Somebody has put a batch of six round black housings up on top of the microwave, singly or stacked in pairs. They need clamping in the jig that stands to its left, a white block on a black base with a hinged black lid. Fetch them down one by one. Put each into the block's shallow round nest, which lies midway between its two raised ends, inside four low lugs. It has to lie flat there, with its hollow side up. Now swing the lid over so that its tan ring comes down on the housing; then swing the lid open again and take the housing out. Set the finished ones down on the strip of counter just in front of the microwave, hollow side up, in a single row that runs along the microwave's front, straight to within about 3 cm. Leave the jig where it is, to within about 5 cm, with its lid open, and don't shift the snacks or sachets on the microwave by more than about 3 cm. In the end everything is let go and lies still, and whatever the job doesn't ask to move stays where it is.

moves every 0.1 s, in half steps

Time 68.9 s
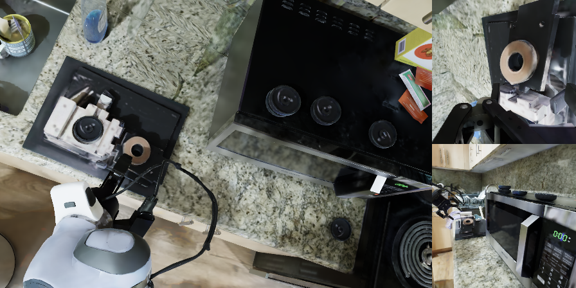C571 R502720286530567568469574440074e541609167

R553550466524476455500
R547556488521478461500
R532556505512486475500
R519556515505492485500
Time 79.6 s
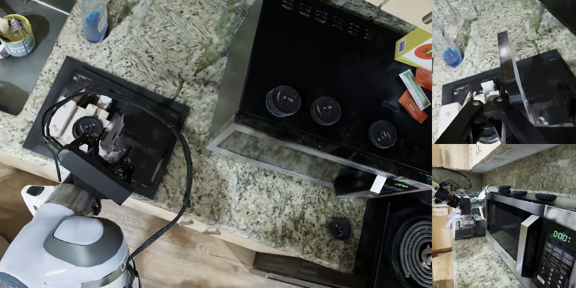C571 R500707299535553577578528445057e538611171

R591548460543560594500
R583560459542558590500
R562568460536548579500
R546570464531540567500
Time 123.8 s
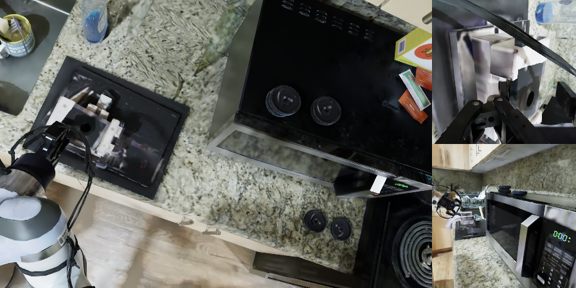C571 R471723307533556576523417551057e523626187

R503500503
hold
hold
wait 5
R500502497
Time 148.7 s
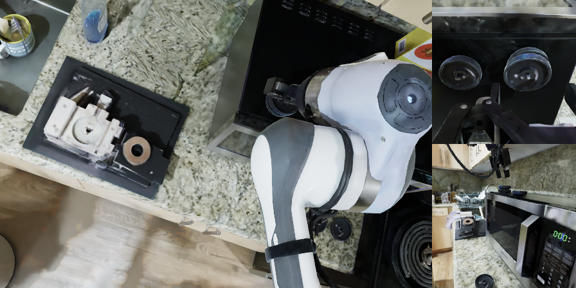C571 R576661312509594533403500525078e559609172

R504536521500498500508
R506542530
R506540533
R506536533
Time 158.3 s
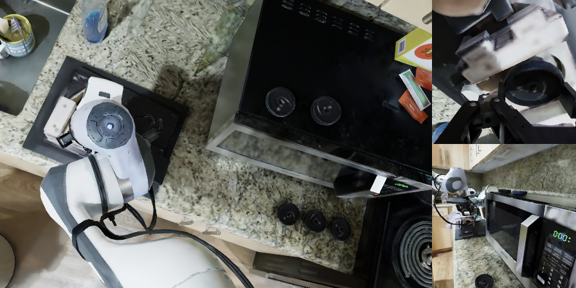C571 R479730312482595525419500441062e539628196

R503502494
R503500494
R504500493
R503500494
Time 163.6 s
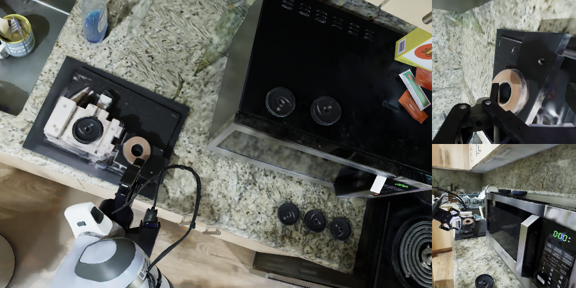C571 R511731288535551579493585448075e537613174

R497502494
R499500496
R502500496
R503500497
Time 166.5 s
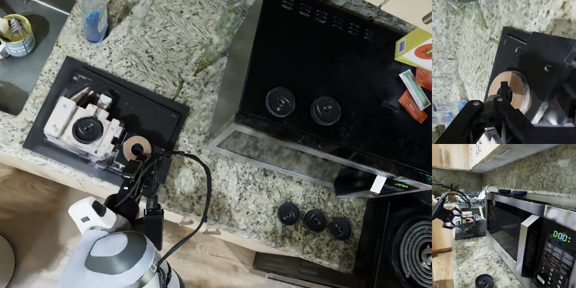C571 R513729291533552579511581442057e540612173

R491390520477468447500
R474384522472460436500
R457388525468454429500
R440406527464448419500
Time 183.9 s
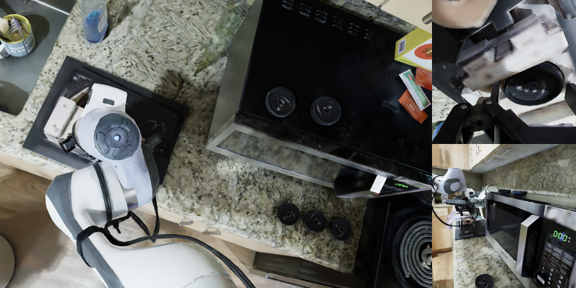C571 R480730311480594528420501440074e541626195

hold
hold
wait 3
R500500497497500500460
R500498497500500500460
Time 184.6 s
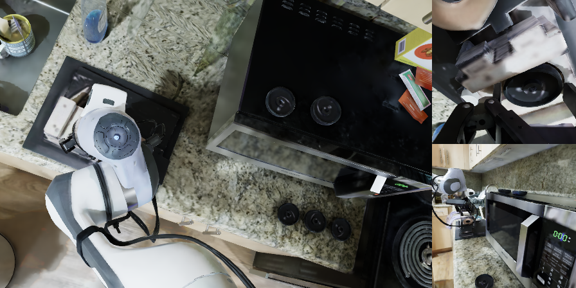C571 R480731311480594528420500441067e541626195

R500498500500500500460
R500502497500500500460
R501502499500500500460
R501502499500500500460
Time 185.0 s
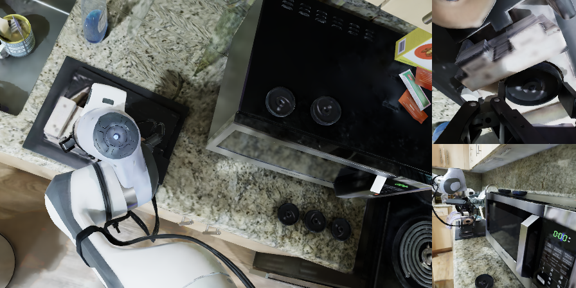C571 R480730311480594528420500441062e541626195

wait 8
R501484499
R501466499
R501444499
R501420499
R510402490501502501490
R520394483501506501490
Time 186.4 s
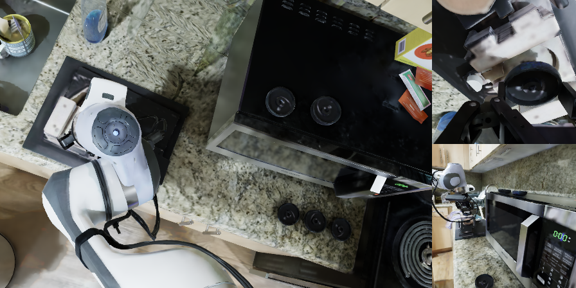C571 R480722311481594529419501441062e542623191

R559416455506518506490
R598442426510528507490
R632468398513538510490
R651482380517544512490
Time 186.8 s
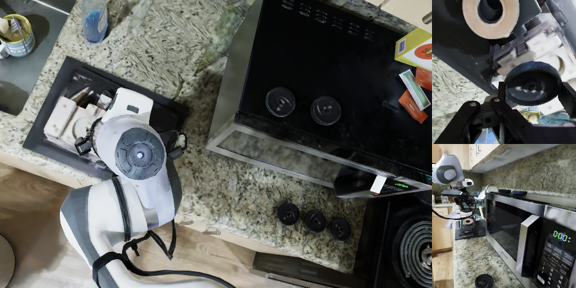C571 R493715305483592535412502452062e546615181

R660488375517544512490
R661490376518544510490
R661494390517542509490
R661498405515542507490
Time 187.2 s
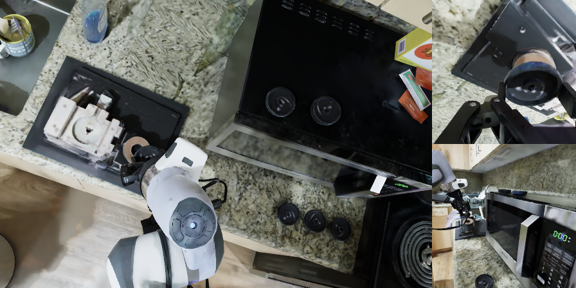C571 R517716291489589545404502473062e551607165

R657506421511538506490
R657510436510536504490
R655512445510534502490
R654512452508534500490
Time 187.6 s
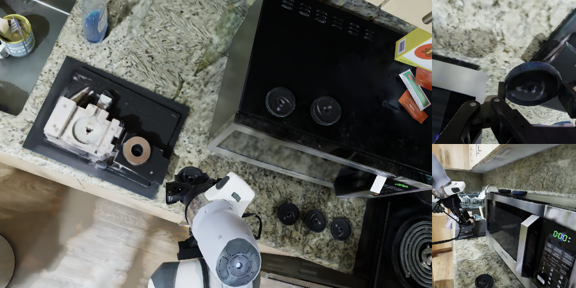C571 R542721282497587549400501492062e554605156

R652514457508534500490
R651512458508534500490
R649512459508534500490
R651512461510534499490
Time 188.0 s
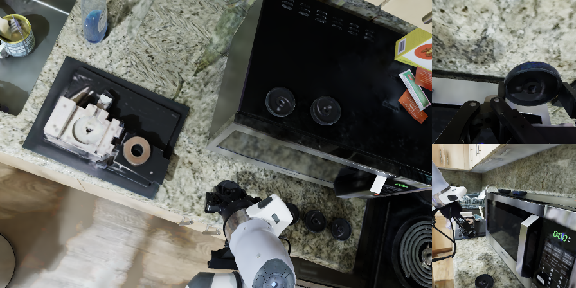C571 R566726275506586550401501511062e557604155

R639516466507530499490
R625522472503526500490
R595530484499518501490
R574538499494510503490
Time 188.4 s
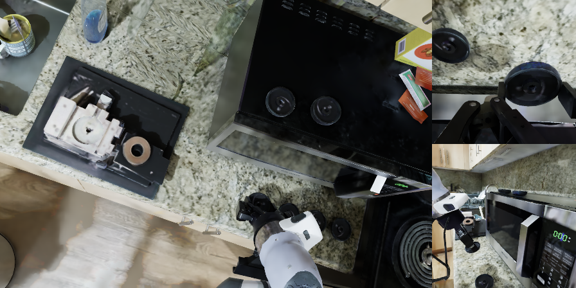C571 R585730269513587548403501524062e560605156

R555544508491504503490
R543546519490500504490
R529544525489498503490
R521540525487496504490
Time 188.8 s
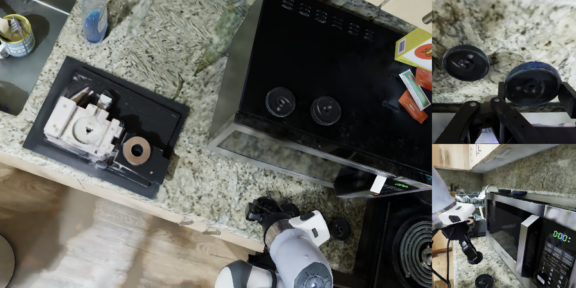C571 R591738268512590542404500527062e562606162

R512534521489496503490
R508528520490496504490
R505522517491496503490
R505518517493498501490
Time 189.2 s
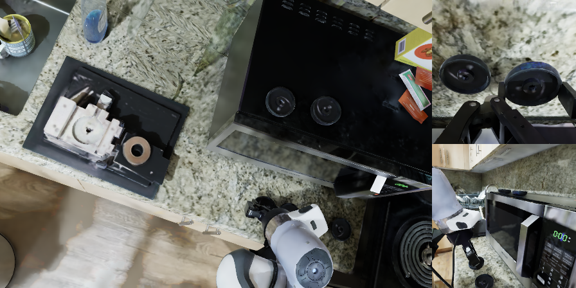C571 R592743269510592537404500526062e563608167

R504514516493498501490
R503510514
R503508514
R503506514496498501490
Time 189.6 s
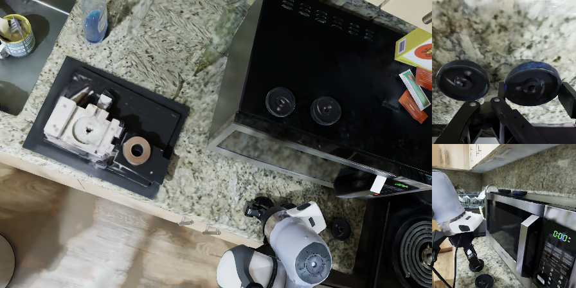C571 R592746269510593535403500526062e563609169

R504506513
R504504513
R504502513
R504498513
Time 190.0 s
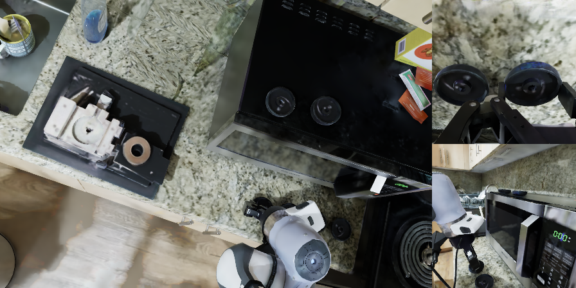C571 R592747268509594533403500526062e564609170

R504496513
R504494516
R504494516
R504494513
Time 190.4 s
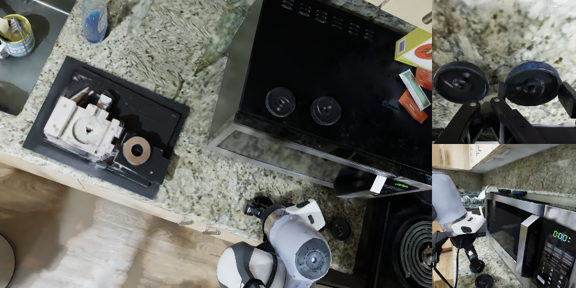C571 R592747270509594533403500526062e564609171

R501498507
hold
hold
hold
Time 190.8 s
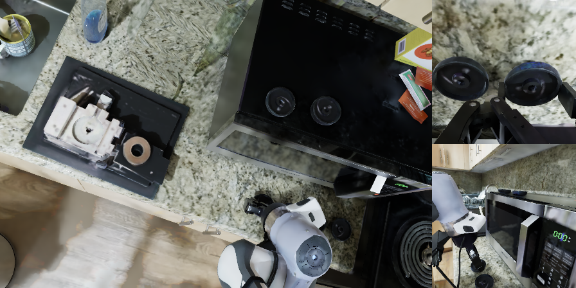C571 R592747270509594533403500525062e564609171

hold
hold
hold
R500498500500500500514
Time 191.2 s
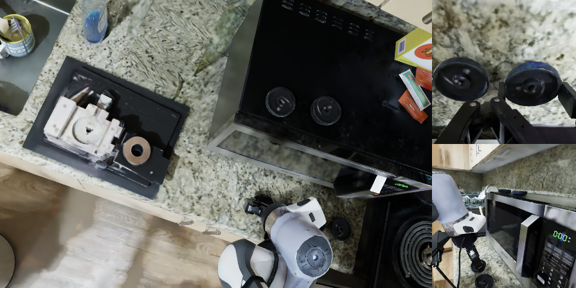C571 R592747270509594533403500525062e564609171

R500498500500500500511
R500498500500500500511
R499498499500500500505
hold
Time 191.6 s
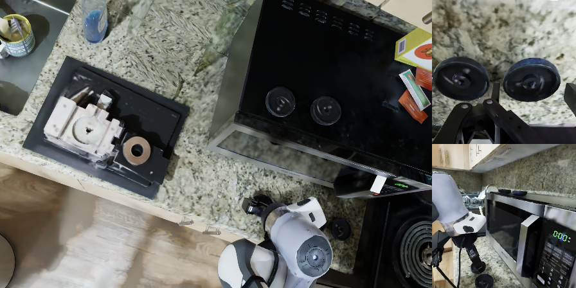C571 R592747270509594533403500525073e564609171

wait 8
R497482494
R496464490
R495434480
R494410473
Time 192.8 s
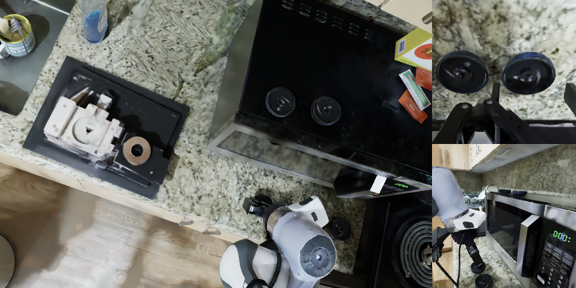C571 R592742270508594533403500525073e563608167

R494380467
R495356466
R494334470
R496322476
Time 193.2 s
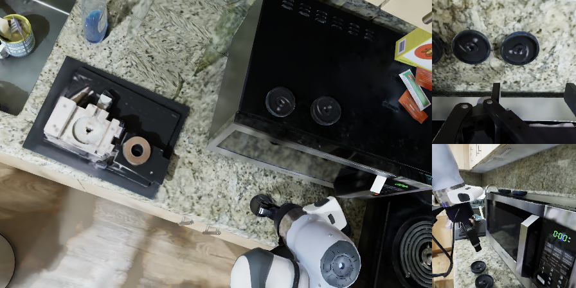C571 R590721268508594533403500524073e559604150

R500314483
R503314489
R506316492
R507320496
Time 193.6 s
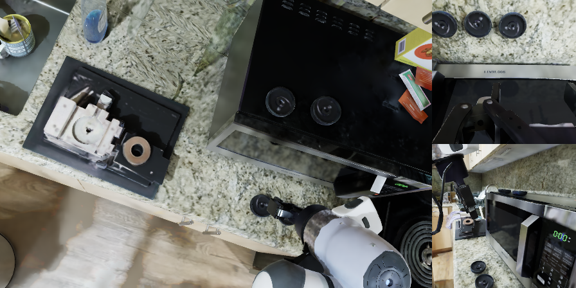C571 R589692266507594534403499523073e555604132

R508324500
R510326507497504497500
R518346536497504497500
R524364566497506497500
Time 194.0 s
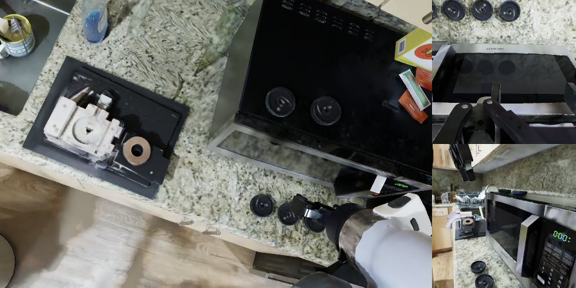C571 R589665265507594535403498523073e554604127

R533420604497506497500
R541470635496506496500
R546516655494506497500
R549540661494506497500
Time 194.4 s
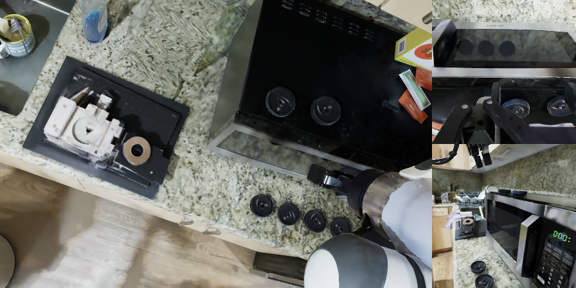C571 R592657279507594535403499523073e557603140

R549546661494504497500
R549542661
R545534648
R541528635
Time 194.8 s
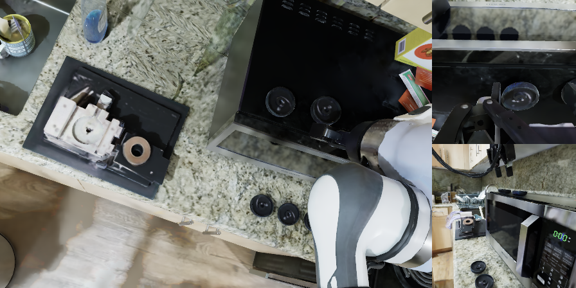C571 R597662297507594532403500523073e561606159

R534522608
R526518585
R520512558
R516508537
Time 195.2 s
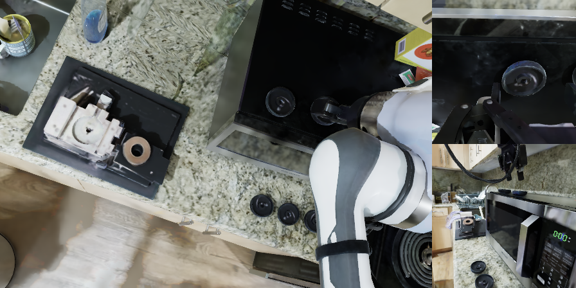C571 R599664307508594533403500523073e563609169

R512508524
R511508517
R510510516
R510512516
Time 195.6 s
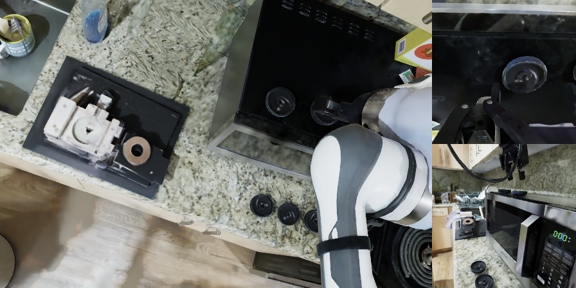C571 R600664308508594533403500523073e564609170

R508512514
R505508511
R503504509
hold
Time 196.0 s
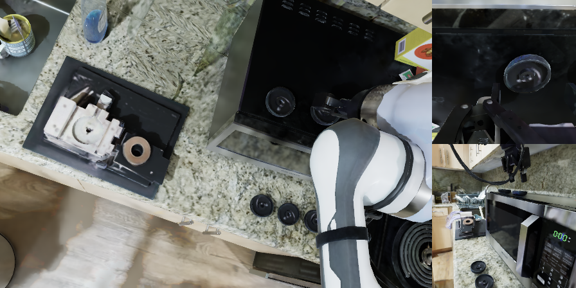C571 R601666310509594532403500525073e564610173

hold
R500496497
R502498496
R502500496
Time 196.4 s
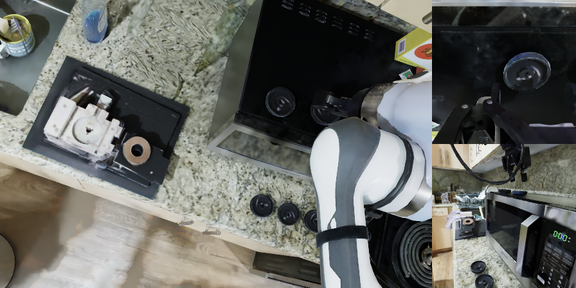C571 R601665310509594533403500525073e564610173

R500500494
R500500494
R500500494
R500500494
R500500494
R500500494
R500500494
R500500494
R500502494
R500502497
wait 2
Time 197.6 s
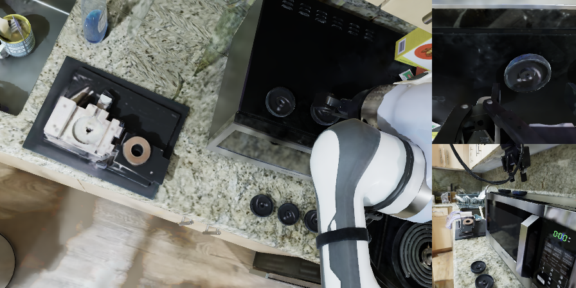C571 R601665310509594532403501525073e564610172

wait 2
R503512509501500501509
R504524516501502501509
R505534523503502500506
R508540531
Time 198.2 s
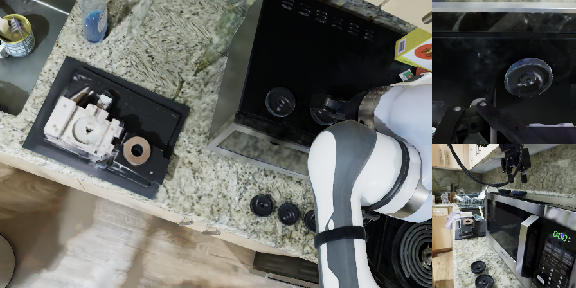C571 R601668310509594532403501525082e564610173

R508540531
R506536530
R505528526
R505524523
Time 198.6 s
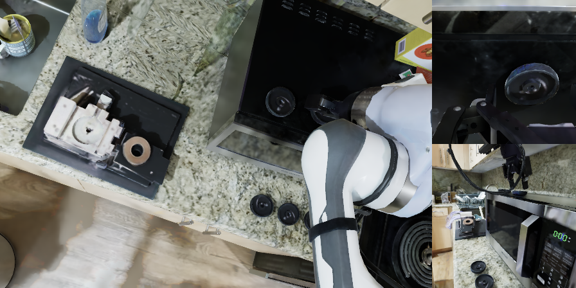C571 R601673311509594532403501525082e564611174

R504520521
R504518518
R504512518
R502508517
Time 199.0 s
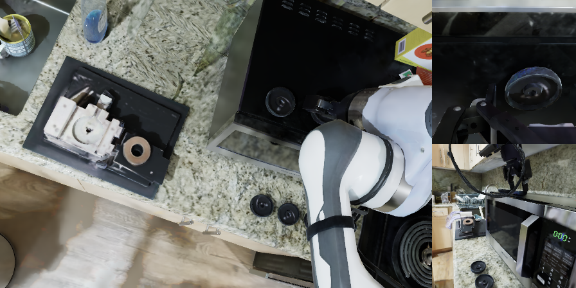C571 R601675312509594532403501525082e564611175

R502506517
R502504517
R502504517
R503506514
